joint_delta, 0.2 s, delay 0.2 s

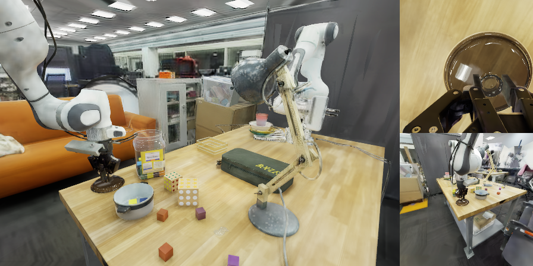R joints 26 38 -8 -115 11 153 -2, 572 181 35, 0 0 -100, -18 98 0, 30. Camera 143 -477 440, 84 46 -29, 49 -87 1

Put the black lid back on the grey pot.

R505450491478492474502470
